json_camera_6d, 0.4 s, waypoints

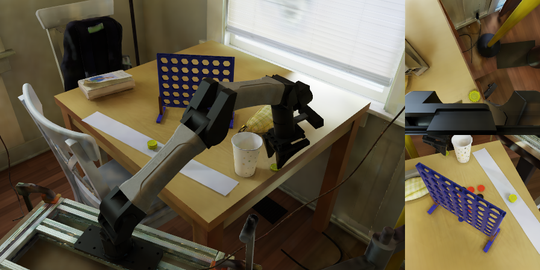R 215 75 1082, 23 73 64, 34 55 -76, 53. Camera 726, 0 -81 -59
{"arm": {"position": [0.215, 0.075, 1.082], "rotation": [0.913, -0.390, 0.122, 0.339, 0.555, -0.760], "gripper": 0.053}}

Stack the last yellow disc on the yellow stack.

{"arm": {"position": [0.218, 0.093, 1.092], "rotation": [0.913, -0.390, 0.125, 0.340, 0.554, -0.760], "gripper": 0.053}}
